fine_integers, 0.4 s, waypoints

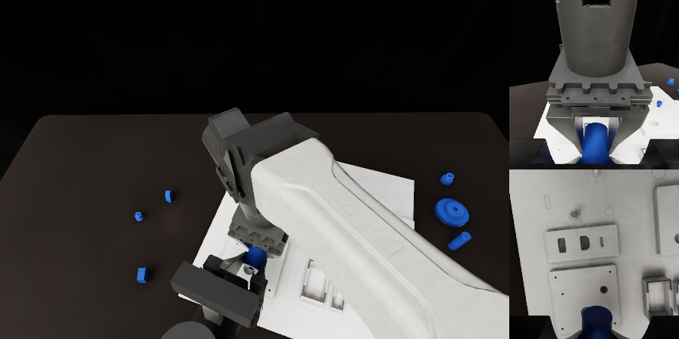R 361 -40 95, 22 -11 -97, -42 -91 1, 29. L 341 -30 86, 90 -41 -14, -41 -91 1, 30. Camera 175 -36 559, 59 0 -80, 0 -100 -1
36080,-3993,9462,29917,-6513,3676,2923,34076,-3017,8552,21287,-4521,18558,2962

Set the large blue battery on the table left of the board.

36097,-4008,9462,29881,-6651,3673,5410,33963,-3100,8451,21304,-4525,18547,0
